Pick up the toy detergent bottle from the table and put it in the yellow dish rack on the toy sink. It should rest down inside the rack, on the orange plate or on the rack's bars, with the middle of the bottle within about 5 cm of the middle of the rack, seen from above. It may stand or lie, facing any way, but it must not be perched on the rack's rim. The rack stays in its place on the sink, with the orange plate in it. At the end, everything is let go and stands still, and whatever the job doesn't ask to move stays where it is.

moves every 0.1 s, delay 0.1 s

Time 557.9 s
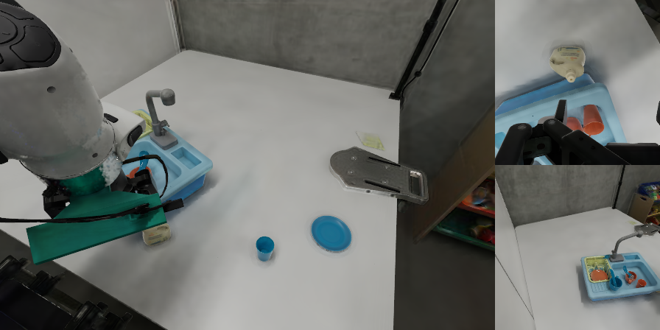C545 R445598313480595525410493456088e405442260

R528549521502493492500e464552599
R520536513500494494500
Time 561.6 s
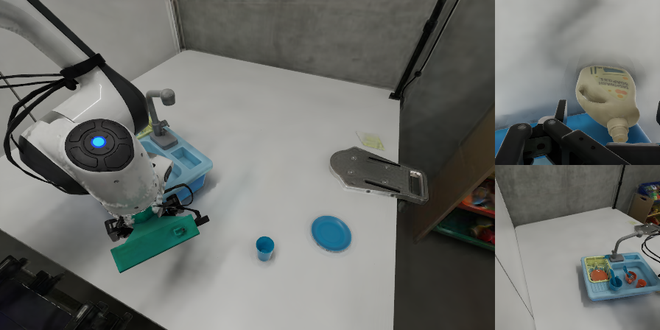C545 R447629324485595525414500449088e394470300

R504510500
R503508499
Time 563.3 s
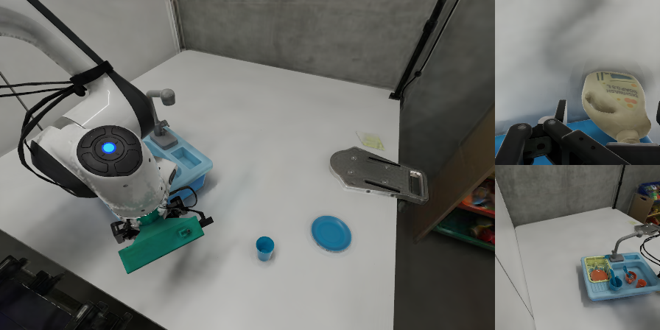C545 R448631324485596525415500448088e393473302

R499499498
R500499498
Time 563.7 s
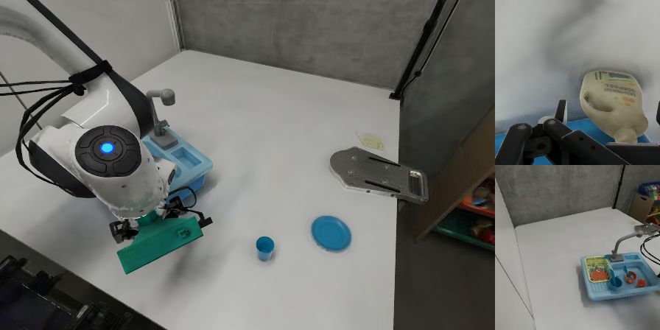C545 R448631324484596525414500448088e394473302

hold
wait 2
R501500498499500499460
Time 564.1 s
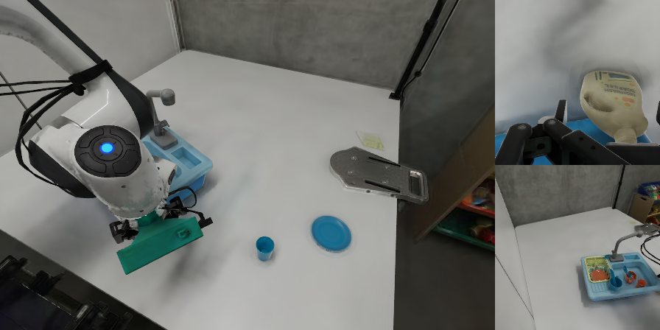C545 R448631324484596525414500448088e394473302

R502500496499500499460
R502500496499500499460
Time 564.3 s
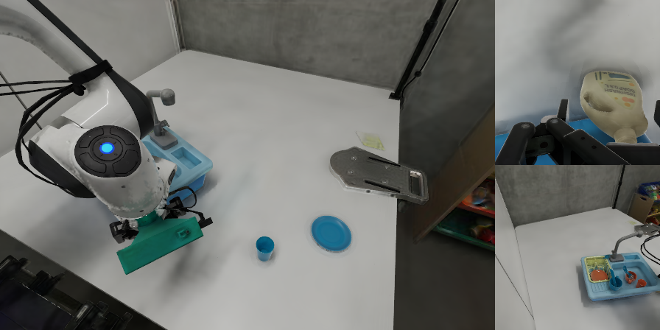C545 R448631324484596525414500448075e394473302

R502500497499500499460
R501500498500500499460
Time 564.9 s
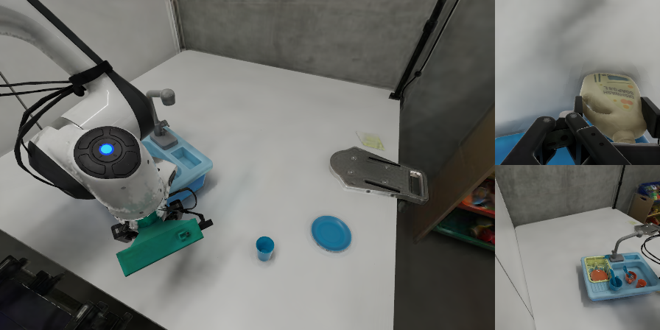C545 R448631323485596525414500449059e394473301

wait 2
R502494499
R503488498
R506469494
R507452491
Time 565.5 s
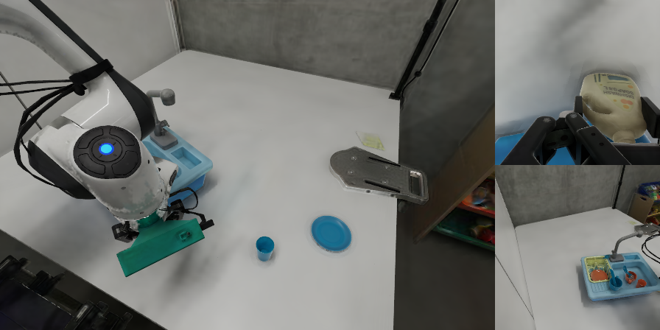C545 R450629322485596525414500449059e394471300

R507431491
R504415493
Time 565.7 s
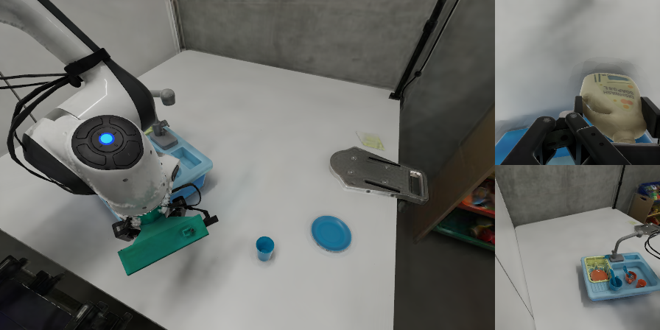C545 R453622320486596524415500448059e394465295

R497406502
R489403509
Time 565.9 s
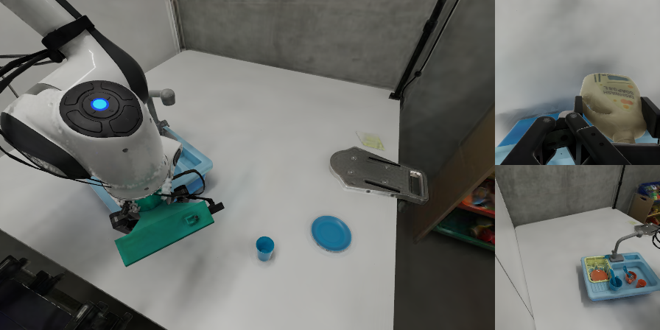C545 R456609319487597522415500448057e395456285

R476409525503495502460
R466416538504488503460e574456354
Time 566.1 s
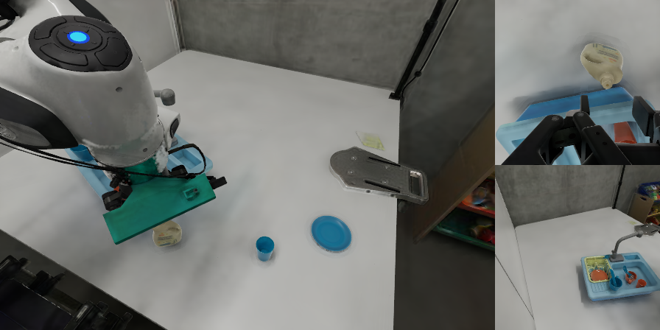C545 R457596320488597520415500447040e398446271

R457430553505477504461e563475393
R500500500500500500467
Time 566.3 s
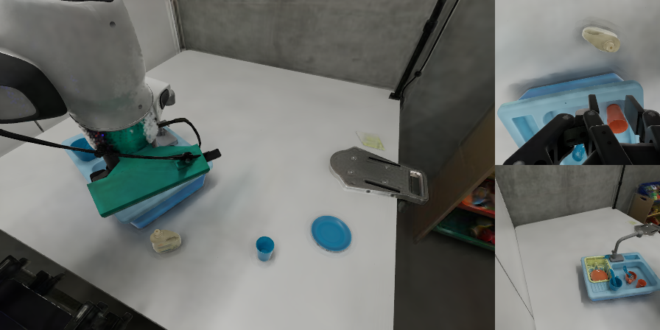C545 R451589323483597518420497440023e405441257

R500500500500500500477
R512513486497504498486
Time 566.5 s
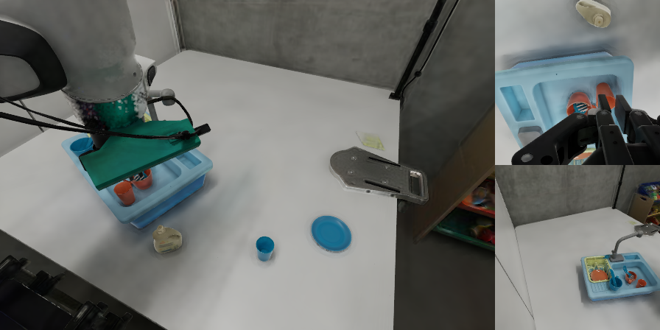C545 R448585327479595522421497439004e409440251

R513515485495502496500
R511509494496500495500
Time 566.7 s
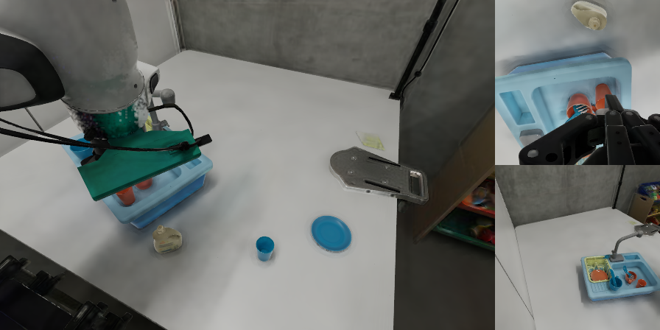C545 R449587323479596521420495441000e408440252

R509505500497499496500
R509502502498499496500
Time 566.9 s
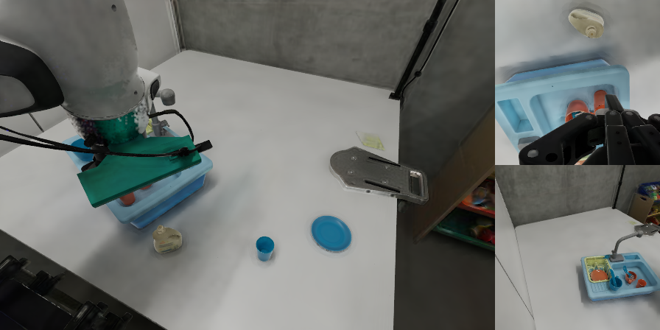C545 R449588323480596519420495441000e408440253

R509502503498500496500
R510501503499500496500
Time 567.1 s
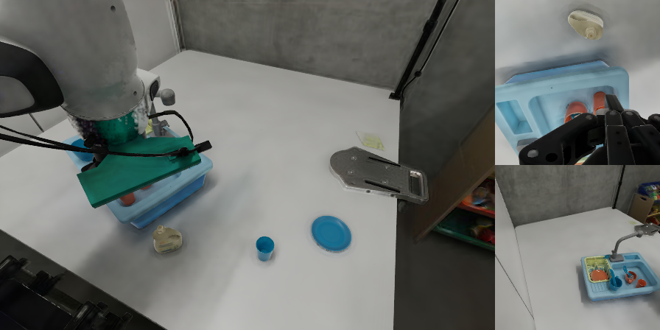C545 R449589322481596519420496441000e407440254

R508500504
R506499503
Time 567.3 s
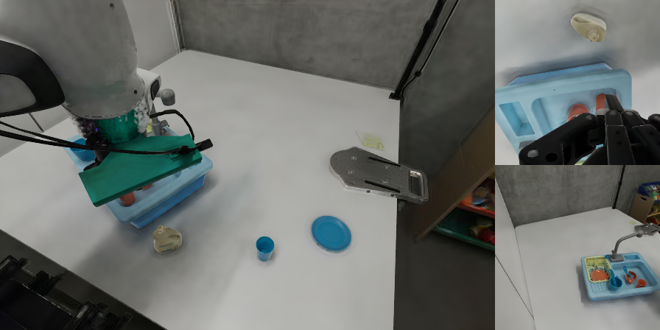C545 R450589323483597518420497441000e406441255

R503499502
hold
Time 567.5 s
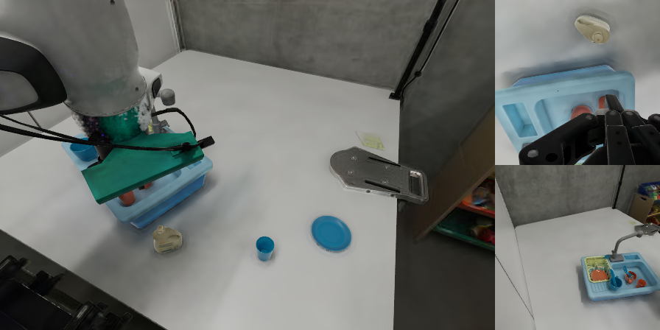C545 R451589323484597518420498440000e406441256

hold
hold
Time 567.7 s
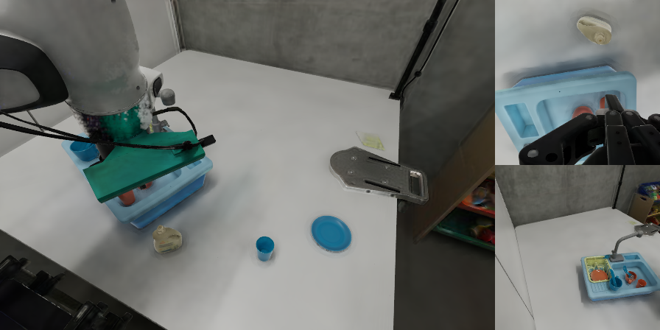C545 R452589323484597518420498440000e405441257

hold
R500504498499508500540
R502508496499517500540
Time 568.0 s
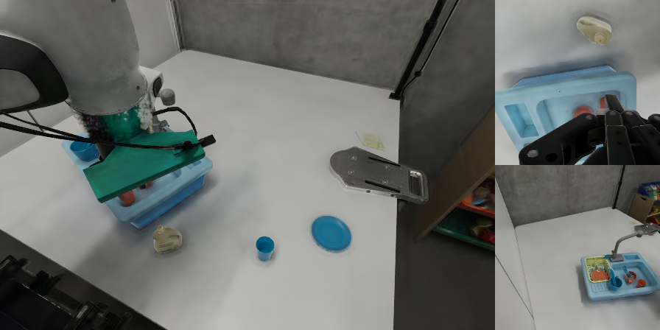C545 R452589324484597518419498441004e405441257

R503513493497528499540
R503518490494535498537
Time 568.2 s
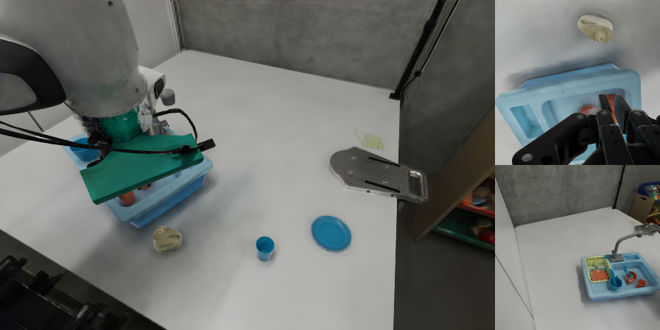C545 R452589324486597521413498451022e404441258

R502519489492539498528
R502519489491541498519
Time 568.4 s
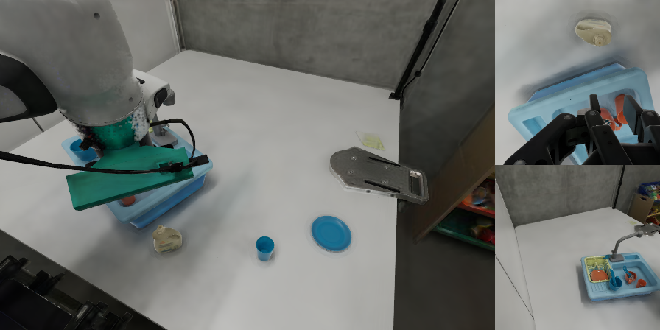C545 R453592323490597521405497468040e402442261

R502518491491542498510
R502517492491542498500
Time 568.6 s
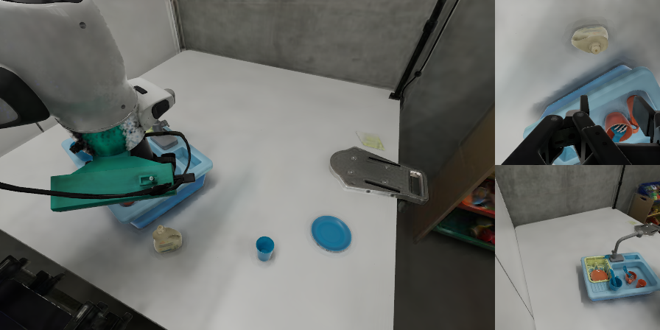C545 R453594322494598519401496488050e399443264

R503517492491542498500e474514529
R504516493491542499500e473515529
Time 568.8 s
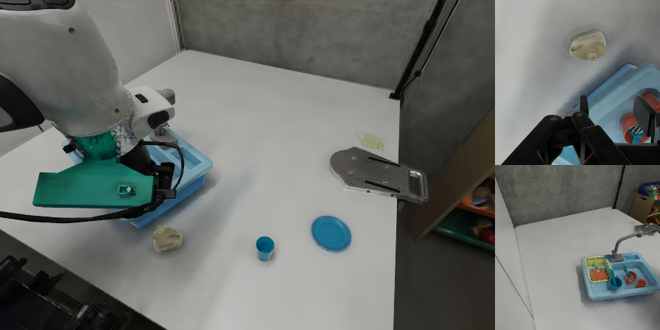C545 R453596321497599516401496509050e396444268

R504515494492543499500
R505514496493543500500
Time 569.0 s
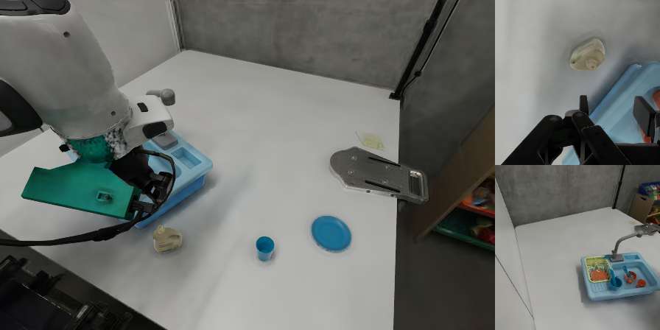C545 R454598319500599513405496530050e393446271

R504515498493543501500
R502516499493543502500
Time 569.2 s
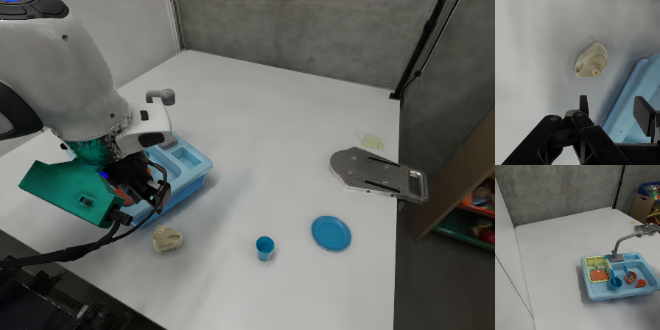C545 R455600319502599510413497550050e390448274

R501517499493543503500
R501518499493542504500
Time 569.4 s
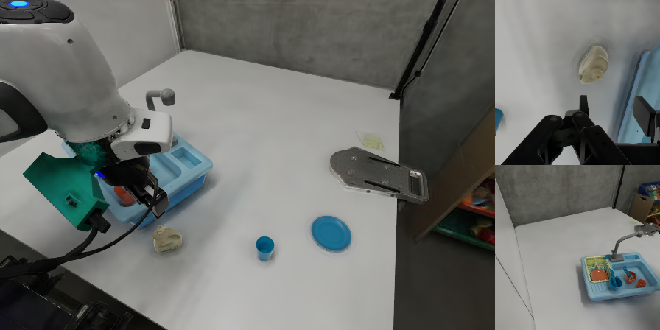C545 R455602318502600507426497567050e387451278

R501521499493542504500e483526531
R501523499494543505500e488527531
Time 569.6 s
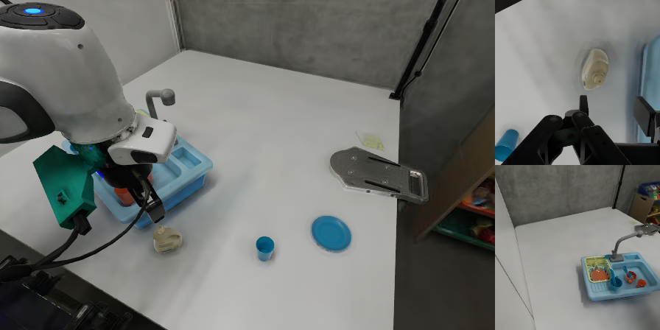C545 R455604318502600504441498581050e384454282

R500523500495531504500
R501522500497519503500
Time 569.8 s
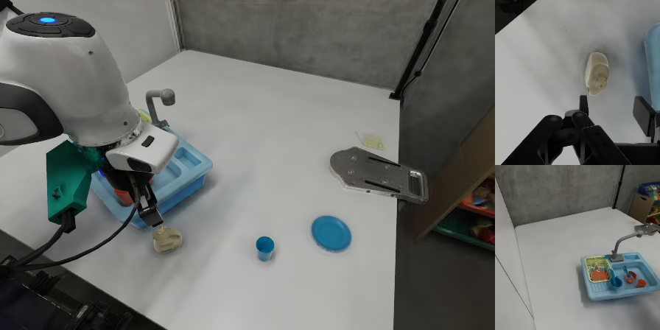C545 R455607318501600502457499590050e383457285

R501516500498510502500
R500510501498506502500
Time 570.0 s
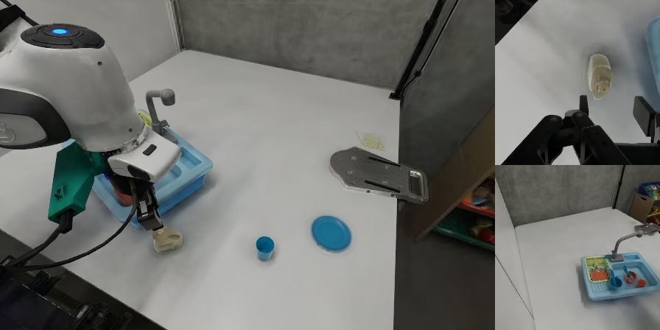C545 R455610318501600501461499592050e382459288

R498505501499505502500
R497503502499504503500
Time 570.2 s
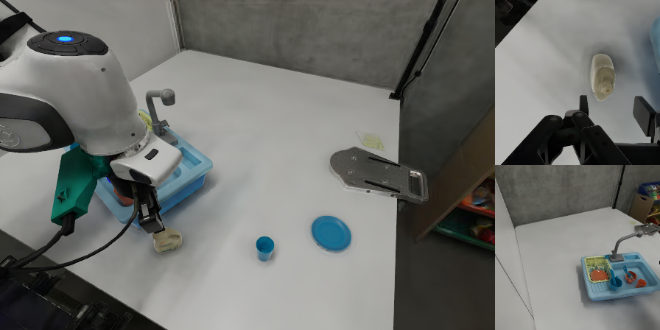C545 R456611317501600500462500593050e382460289

R496502502500503503500
R496502502500503503500
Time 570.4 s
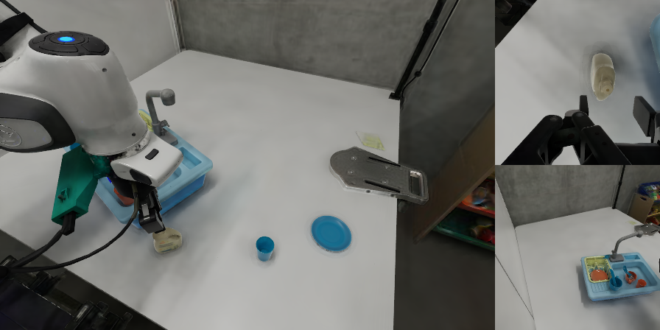C545 R456611318501600500463500593050e382460289

R498502501500502502500
hold
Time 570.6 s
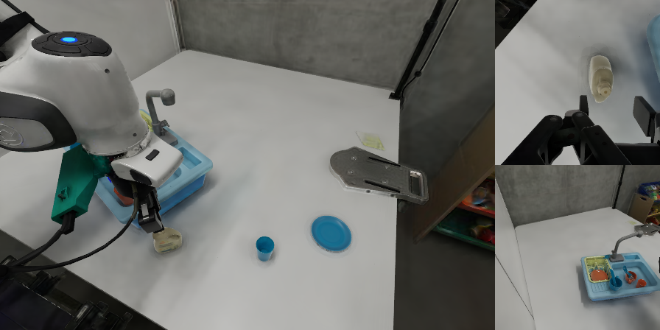C545 R455611318499600501464499593050e382460289

hold
hold
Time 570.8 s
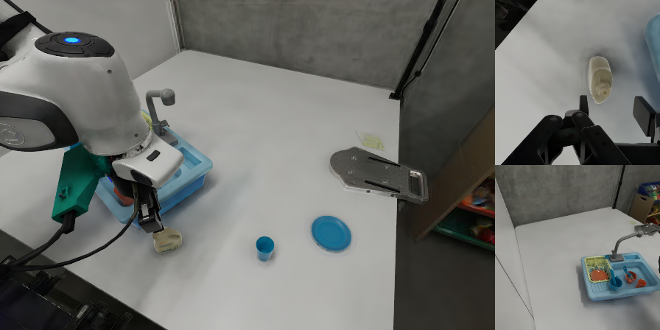C545 R455611318499600501465499594050e383461289

hold
hold
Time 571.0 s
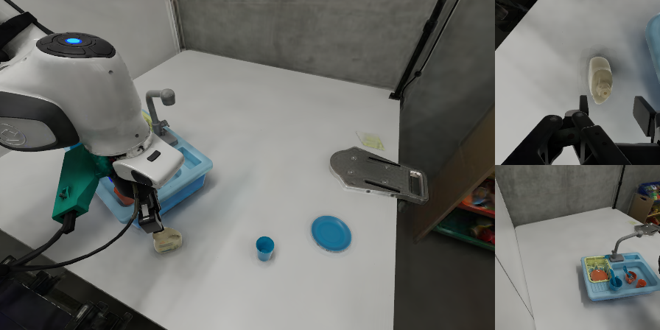C545 R455611318499600500465499594050e383461290

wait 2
R499506500
R499513500
R499528500
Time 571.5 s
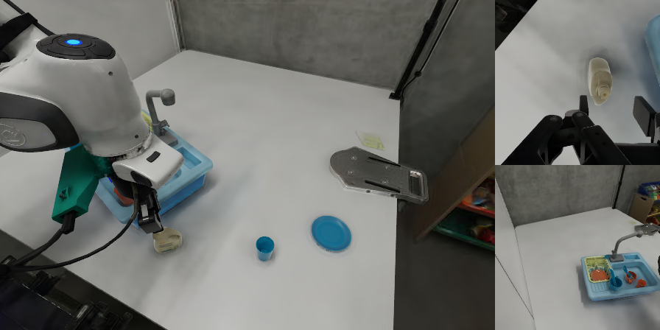C545 R454612318498600501466499594050e383462290

R502540499
R505543498499498498500
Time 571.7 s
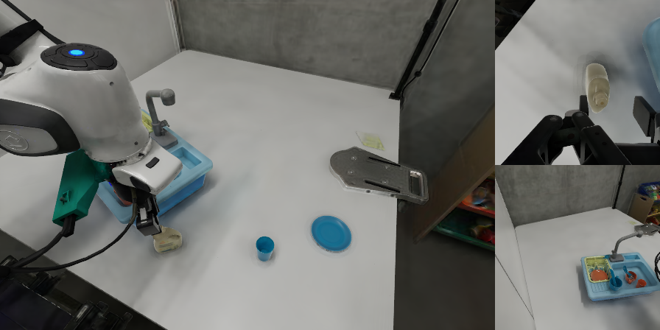C545 R453616318497600501467498594050e383463292

R509542497498497497500
R510532498498497496500
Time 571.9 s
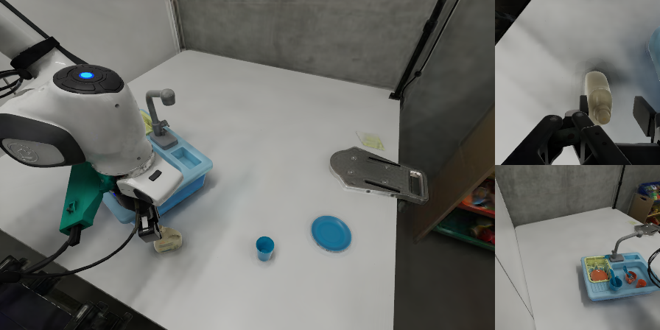C545 R452624318496600501468498595050e384469297

R510522499499497496500e507520515
R509511500500496497500e506510508
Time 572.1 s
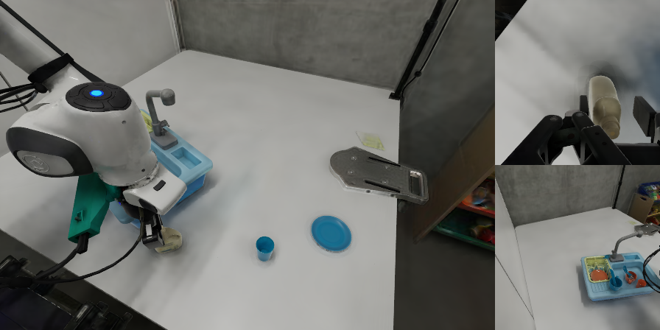C545 R452628318496600500468499595050e385473301

R509503501500496497500
R509498501501497497500
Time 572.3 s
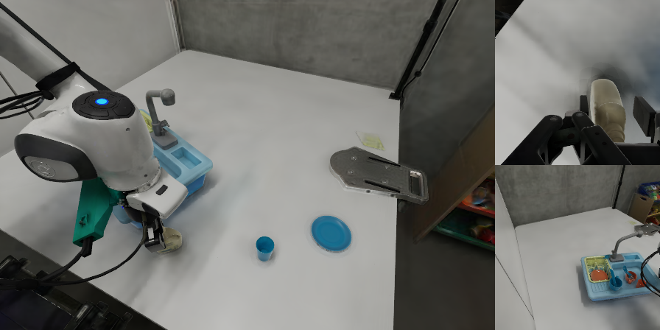C545 R452630318496600499467499595050e385475302

R508496501501497497500
R506496500501497497500
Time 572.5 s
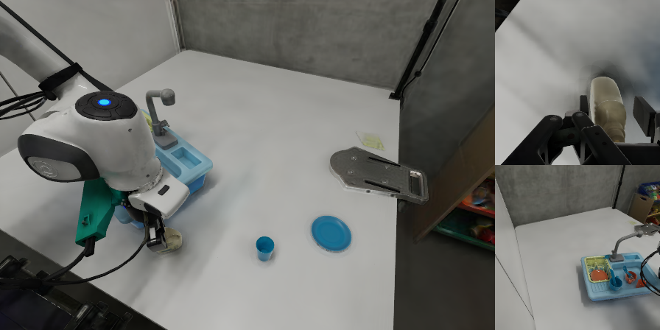C545 R453630318496600500468499595050e385475302

R506496499501497497500
R505496499500497497500
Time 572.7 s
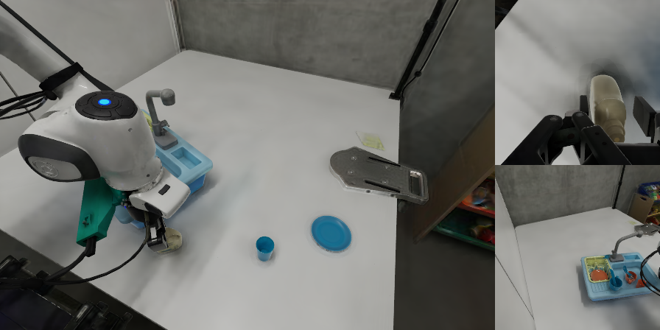C545 R454630318497600500466499594050e386475302

R503497499
R500498499
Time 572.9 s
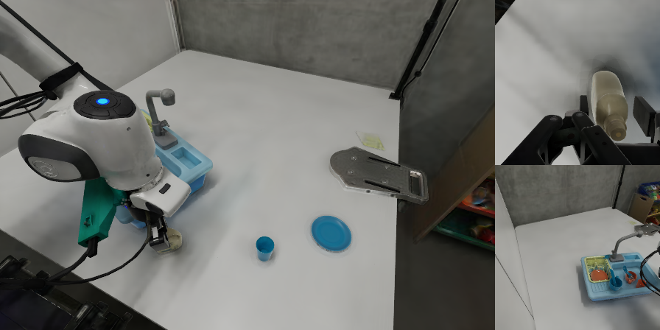C545 R455630318499600500465500594050e386475302

R499498499
R498498499
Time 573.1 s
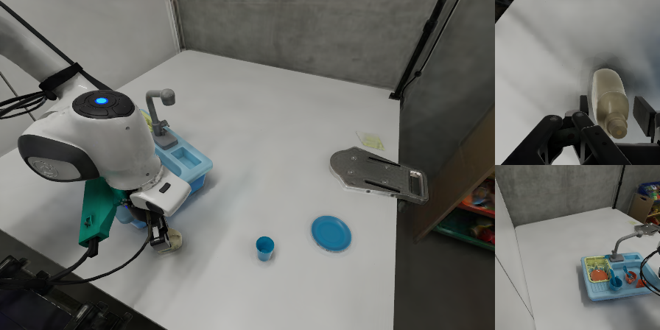C545 R455630318499600500465500593050e385475302

R498498499
R498498499
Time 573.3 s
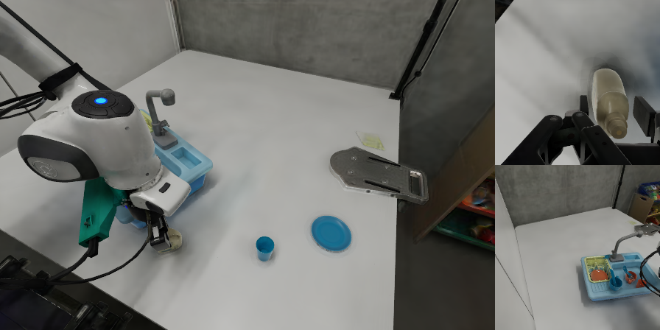C545 R455630318499600500465500593050e386475302

R498498499
R498498499
R498498499
R498498499
hold
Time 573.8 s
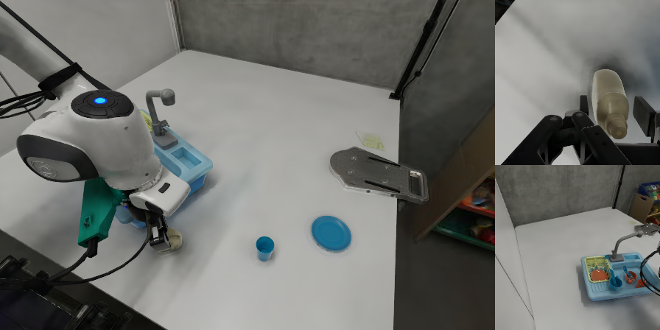C545 R455629318499600500465500594050e386475302

hold
hold
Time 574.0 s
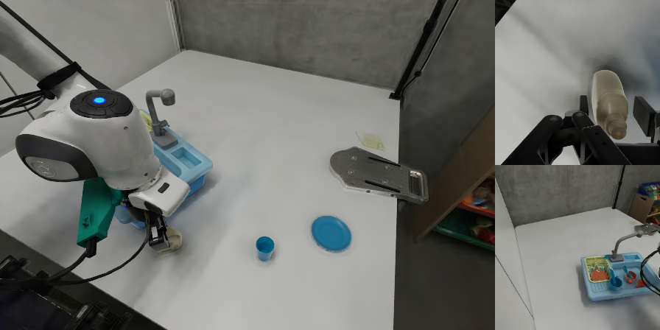C545 R454629318499600500465500594050e386474302

hold
hold
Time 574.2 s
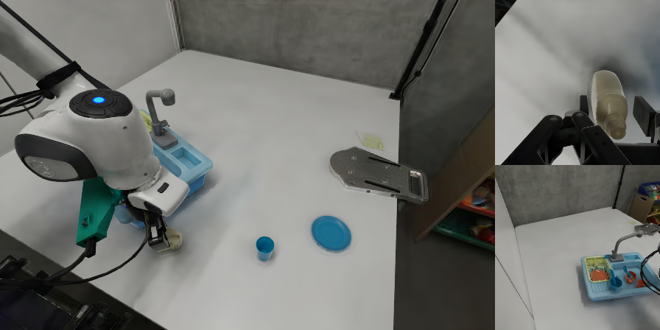C545 R454629318499600500465500594050e386474301

hold
R501501500500500500460
R501501500500500500460
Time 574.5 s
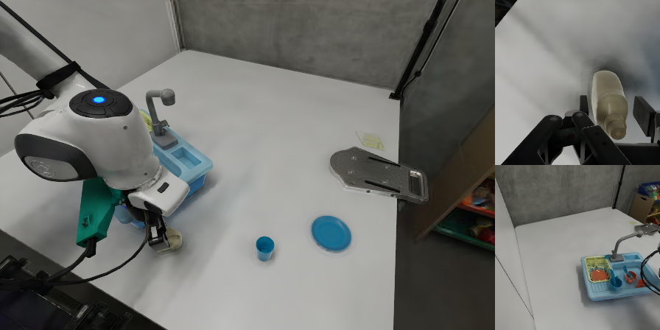C545 R454629318499600500465500593046e386474301

R501501500500500500460
R501501500500500500464
